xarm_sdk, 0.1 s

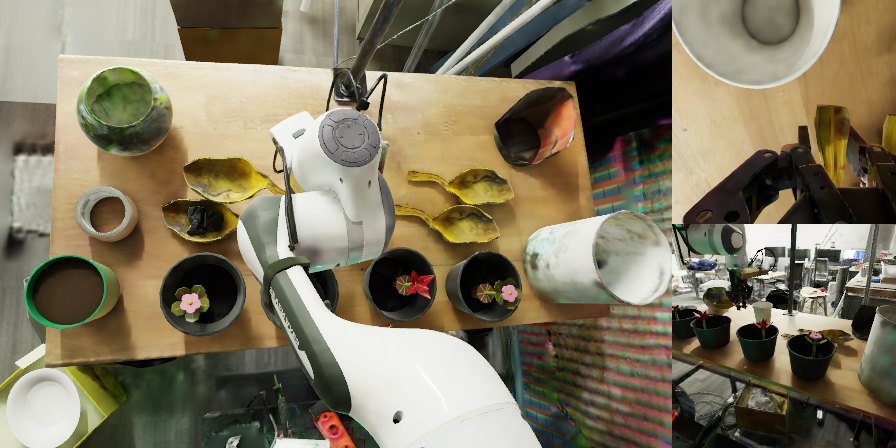R 620 123 99, 4 4 -100, -97 22 -3, 27. Camera 444 211 842, 16 -21 -97, -2 -98 21
arm.set_servo_cartesian([620.3, 122.7, 99.0, -178.0, 2.6, -102.8])
arm.set_gripper_position(267)

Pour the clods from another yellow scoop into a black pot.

arm.set_servo_cartesian([627.2, 139.2, 65.0, -181.6, 9.1, -106.1])
arm.set_gripper_position(3)
